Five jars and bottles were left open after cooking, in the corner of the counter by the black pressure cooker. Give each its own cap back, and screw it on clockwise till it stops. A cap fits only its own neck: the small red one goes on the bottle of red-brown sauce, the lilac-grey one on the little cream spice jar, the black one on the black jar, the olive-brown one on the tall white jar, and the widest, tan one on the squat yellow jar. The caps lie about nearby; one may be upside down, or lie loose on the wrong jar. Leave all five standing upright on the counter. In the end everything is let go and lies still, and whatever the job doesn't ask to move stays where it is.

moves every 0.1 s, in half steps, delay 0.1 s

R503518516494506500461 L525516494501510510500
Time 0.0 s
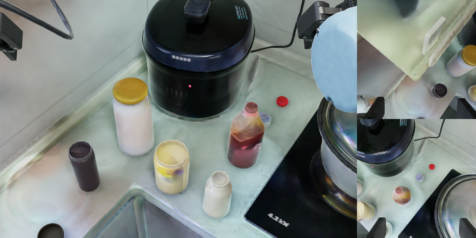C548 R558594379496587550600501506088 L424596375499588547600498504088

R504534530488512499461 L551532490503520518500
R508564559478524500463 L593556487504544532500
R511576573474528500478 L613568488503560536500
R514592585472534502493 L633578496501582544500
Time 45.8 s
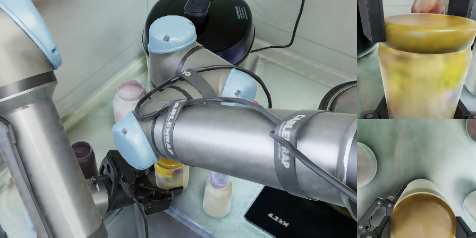C548 R494672385500600501590500457077 L497692386584530546548500412075

R496506500498558500490
R496502498498540500490
R496506500498560500490
R496502500500540500490
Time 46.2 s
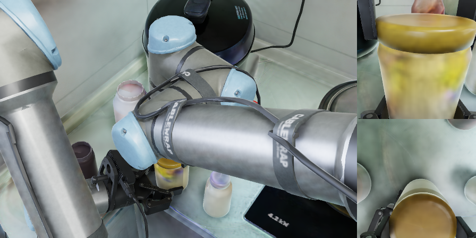C548 R494672385500600500576500435077 L497692386584530546548500412075

R496504500500558500490
R496502500500544500490
R494504500502562502490
R496502500500546502490
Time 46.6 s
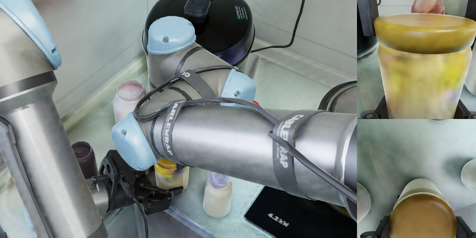C548 R494673385500600500557500418077 L497692386584530546548500412075

R494504502500572502490
R496502502500566500490
R494504502500582502490
R496502502500550500490
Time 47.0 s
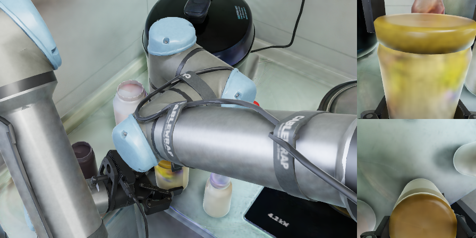C548 R494673385500600500529500404077 L497692386584530546548500412075

R496504502500566500490
R494506504502578500490
R500500500500500500490
R500500500500500500490
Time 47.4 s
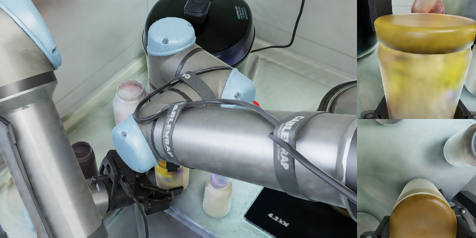C548 R494673385500600500503500400078 L497692386584530546548500412075

R504498496498472500490
R500498500500480500490
R498498502
R498498504
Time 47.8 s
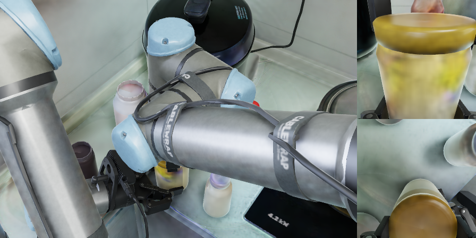C548 R494673385501600499508499400077 L497692386584530546548500412075

R498498504
R498498502
R498498502500482502490
R498498502500464502490
R498500502500468502490
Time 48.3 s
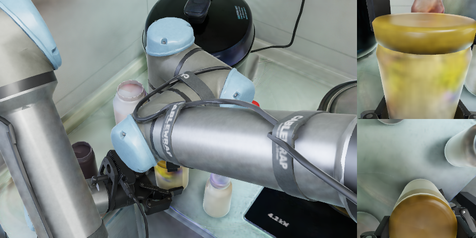C548 R494673385500600499514499401077 L497692386584530546548500412075

R498502502502486500490
hold
R498504502
R500500500
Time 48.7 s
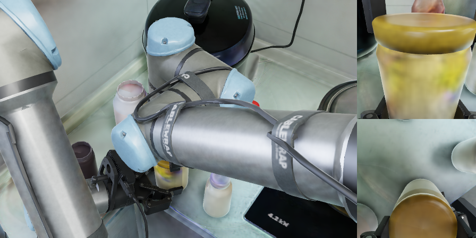C548 R494673385500600500524500403077 L497692387584530546548500412075

hold
R500498498
hold
R500498500500514500490
R500498500500528500490
R500498500500542500490
